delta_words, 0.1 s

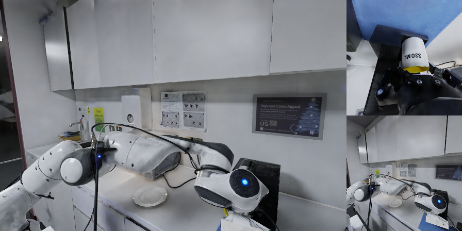R 255 471 600, 25 73 63, -93 0 36, 82. Camera 574, 0 13 99, 100 2 0

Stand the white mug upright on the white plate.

R left 1 up 8 tipaway 0 close 41
